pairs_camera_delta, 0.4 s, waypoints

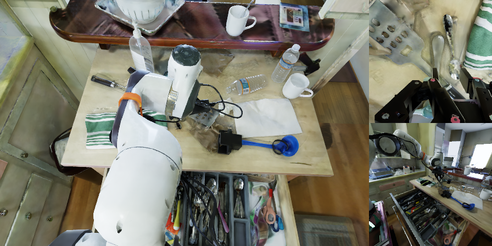R -26 -79 836, -8 26 96, -97 20 -14, 40. Camera 802, 1 -46 -89

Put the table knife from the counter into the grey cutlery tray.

position x=-2 y=-29 z=+51 rotation rx=-0.1 ry=+1.4 rz=+0.1
